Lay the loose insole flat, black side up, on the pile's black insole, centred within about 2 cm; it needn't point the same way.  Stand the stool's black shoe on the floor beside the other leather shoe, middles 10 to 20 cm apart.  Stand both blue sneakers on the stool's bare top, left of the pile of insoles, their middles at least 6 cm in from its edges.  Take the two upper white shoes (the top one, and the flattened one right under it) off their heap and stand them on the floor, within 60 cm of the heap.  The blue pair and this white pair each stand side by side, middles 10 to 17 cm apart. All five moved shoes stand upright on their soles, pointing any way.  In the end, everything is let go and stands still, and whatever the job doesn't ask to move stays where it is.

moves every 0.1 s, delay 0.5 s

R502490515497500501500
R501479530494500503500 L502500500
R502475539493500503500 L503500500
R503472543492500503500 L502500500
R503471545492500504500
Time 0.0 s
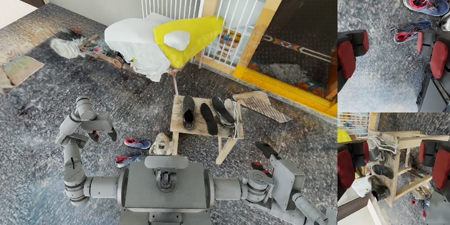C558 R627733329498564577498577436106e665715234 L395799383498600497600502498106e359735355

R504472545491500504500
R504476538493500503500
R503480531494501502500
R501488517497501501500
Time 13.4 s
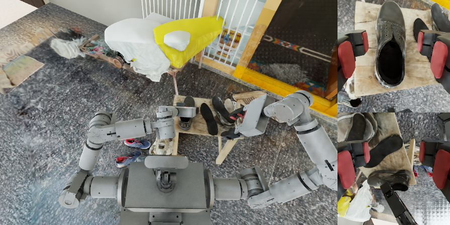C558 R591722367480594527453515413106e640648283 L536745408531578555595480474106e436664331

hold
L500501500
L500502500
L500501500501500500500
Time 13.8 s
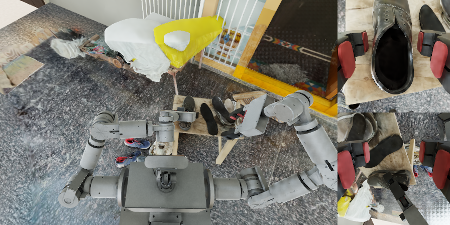C558 R591722367480594527453515413106e640648283 L538755407532579553594481473106e436668336

L500502500
L500503500
hold
L500502500
L500503500
L500500500
L500500500
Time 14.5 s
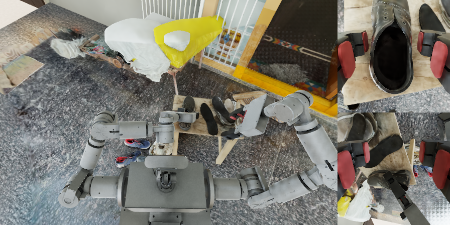C558 R591722367480594527453515413106e640648283 L538756407532578554594481472106e436668335

hold
hold
L500500500500500500460
L500500500500500500460
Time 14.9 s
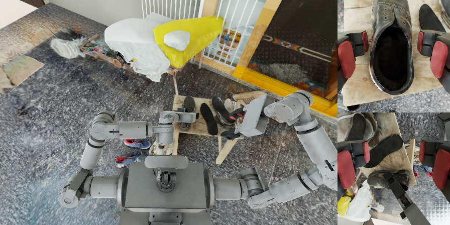C558 R591722367480594527453515413106e640648283 L538756407532578554594481472106e436668335

L500500500500500500460
L499501500500500500460
L501500500500500500460
L500500500500500500460
L500500500500500500460
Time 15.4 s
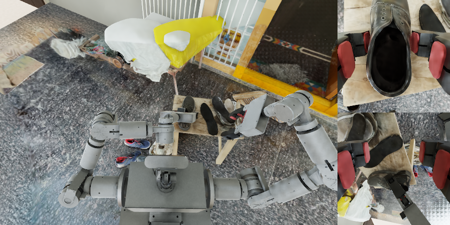C558 R591722367480594527453515413106e640648283 L538756407532578554594481472070e436668336

L497483500
L494466500500501500490
L478464500500505500490
L462470500500508500490
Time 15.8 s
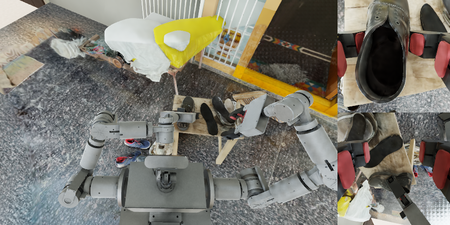C558 R591722367480594527453515413106e640648283 L538756407532578554594481473058e436668336

L456470501500509500490
L456471501500509500490
L455471501500509499490
L456472500500509500490
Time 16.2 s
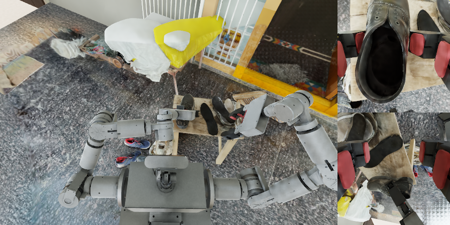C558 R591722367480594527453515413106e640648283 L535748407533578553594481470058e432666336

L456471501500509500490
L456471501500509499490
L463477500500508500490
L469481499500507500490
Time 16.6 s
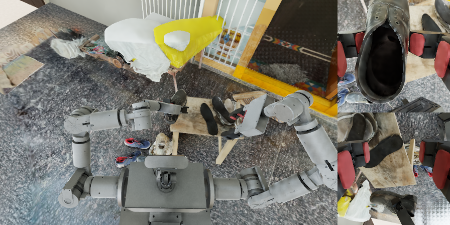C558 R591722367480594527453515413106e640648283 L517735408539578548589481458058e409662340

L483490499499504500490
L496498500
hold
hold
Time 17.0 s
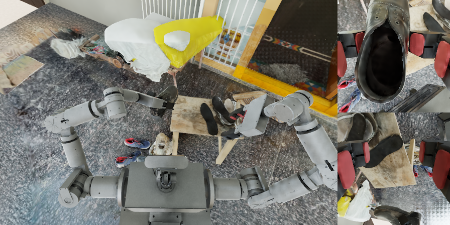C558 R591722367480594527453515413106e640648283 L498724408545578543582481447058e390664342

hold
hold
L500502500e498501500
L498507502500501500490e494505503
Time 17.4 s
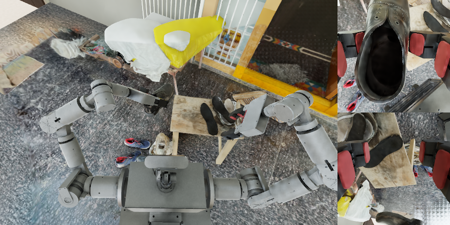C558 R591722367480594527453515413106e640648283 L492720408547579540580481443058e385665342

L497513504499503499490e490511507
L494520507498505499490e486517510
L491526509498507499490e483522512
L489534509498508499490e479527513
L487541509498509498490e476533513
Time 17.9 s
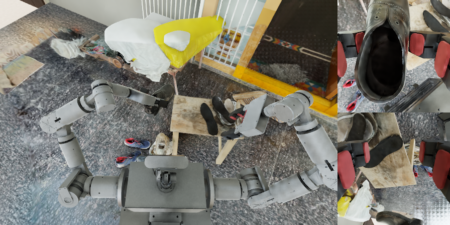C558 R591722367480594527453515413106e640648283 L492721408547579539580481443058e384666342

L485547508498510497490e473538512
L483553506498510497490e472543510
L480559503498510497490e472546506
L477564500498509497490e470548501
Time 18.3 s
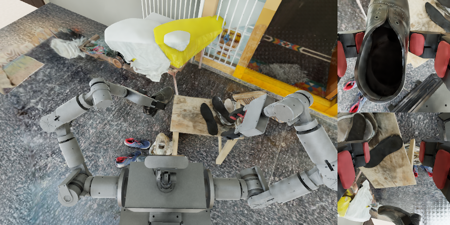C558 R591722367480594527453515413106e640648283 L490730411551579533574479436058e379674347

L474569495499509497490e469550495
L472573490500509497490e468551489
L470576484500509497490e469550483
L468578477500508497490e471547477
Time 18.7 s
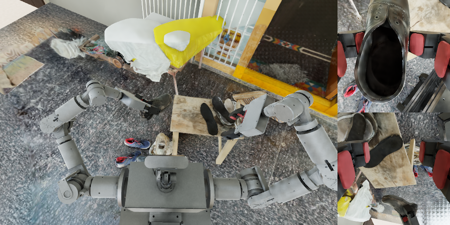C558 R591722367480594527453515413106e640648283 L484748414558578524564475427058e369688351

L467578470500507498490e471543471
L466576463501507499490e474538466
L466573457502507499490e475532462
L464571451501507500490e477527458
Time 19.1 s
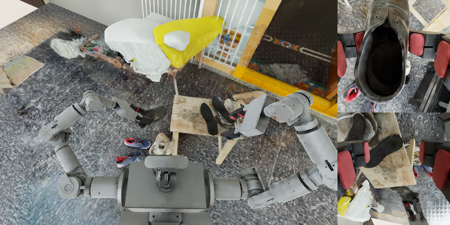C558 R591722367480594527453515413106e640648283 L472780411565575513550472418058e354711349

L464565446501506501490e480520458
L465559442502506502490e481513456
L465553440501506502490e484507458
L466547439501506502490e487501461
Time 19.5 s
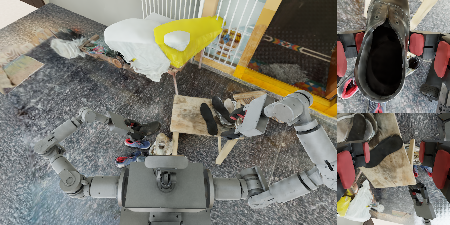C558 R591722367480594527453515413106e640648283 L460809400568573507540472413058e343727339

L470540441501506503490e489497464
L472533443501506503490e491494469
L474527446501506503490e493491472
L477522453500505503490e495490476
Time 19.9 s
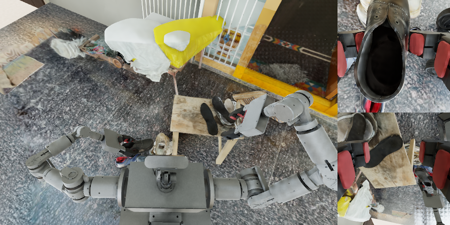C558 R591722367480594527453515413106e640648283 L442839375567574501529475408058e333736319

L482516459500505502490e496491481
L485511467500504501490e497491485
L490508475e498492489
L495504487500501501490e499495494
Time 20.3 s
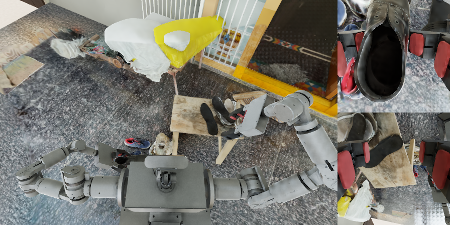C558 R591722367480594527453515413106e640648283 L429855351564576496521478405058e328735305

L498501495e499498497
hold
hold
hold
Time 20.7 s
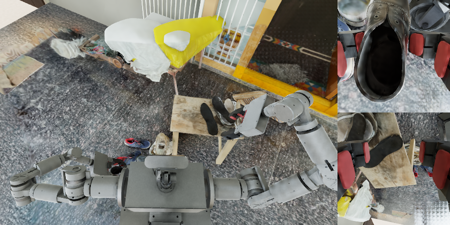C558 R591722367480594527453515413106e640648283 L422861335562578493515479403058e326732298

hold
hold
hold
L503503501e500502502
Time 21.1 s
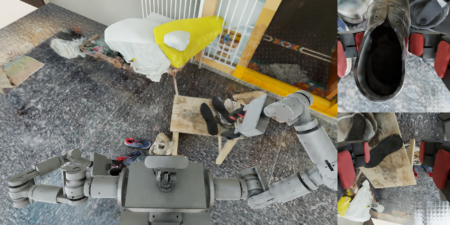C558 R591722367480594527453515413106e640648283 L421862334561579493515479403058e326731296

L511510502500499498490e502508509
L519519504e504514518
L522527505500499498490e507518526
L522532504e509520530
L518534502e511519532
L512532503500501502490e512515530
L507526502e510511525
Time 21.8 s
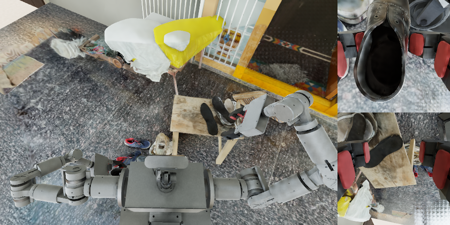C558 R591722367480594527453515413106e640648283 L423865333563578493515479403058e327733299

L503516503501501502490e507506515
L501506501e503502506
hold
hold
